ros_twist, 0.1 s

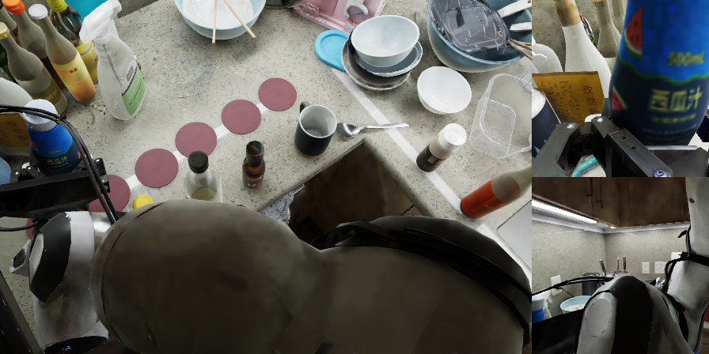R 473 490 188, 90 30 -30, 26 -95 -18, 71. Camera 156 201 853, 37 -8 -92, -4 -100 7

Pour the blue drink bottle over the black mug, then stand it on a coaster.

twist: {linear: {x: -0.113, y: 0.127, z: -0.138}, angular: {x: -0.29, y: 0.02, z: 0.43}}
gripper: {position: 0.031}
